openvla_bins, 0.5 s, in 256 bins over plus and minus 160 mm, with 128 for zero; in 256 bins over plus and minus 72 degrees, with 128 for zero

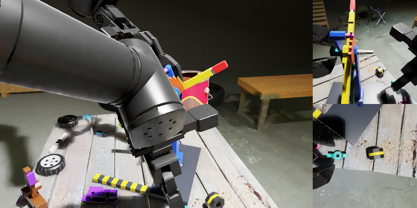R 39 227 514, 24 86 46, 30 39 -87, 39. L 54 -53 617, 70 71 -2, -61 61 50, 21. Camera 467, 0 -91 -41

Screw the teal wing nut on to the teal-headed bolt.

130 135 132 128 128 128 104 128 128 128 128 128 128 0
